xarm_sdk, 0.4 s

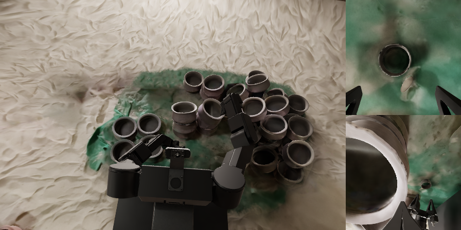R 553 -300 323, -3 30 -95, -95 -32 -7, 0. L 348 -11 87, -8 -43 -90, -98 17 0, 88. Camera -182 18 1498, 52 1 -86, 5 -100 2
right.set_servo_cartesian([553.5, -299.9, 322.8, -176.0, 17.1, -70.3])
right.set_gripper_position(0)
left.set_servo_cartesian([348.4, -10.7, 87.4, 179.7, -25.6, -99.9])
left.set_gripper_position(746)

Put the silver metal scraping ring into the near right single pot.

right.set_servo_cartesian([553.5, -300.8, 322.9, -176.0, 17.2, -70.7])
left.set_servo_cartesian([350.5, -14.5, 89.5, 180.0, -25.7, -100.4])
left.set_gripper_position(750)
